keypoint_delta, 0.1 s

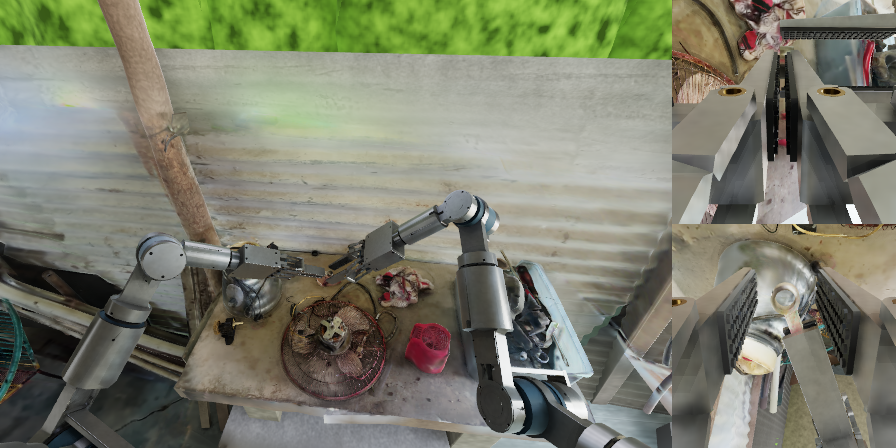R -5 568 499, -64 74 21, -13 17 -98, 32. L -43 554 488, 75 56 34, 64 -74 -20, 3. Base. Camera 799, 0 63 78, 100 0 0

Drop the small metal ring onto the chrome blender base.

R505498499501500504500501495 L493490495496504502502497500 B500500500
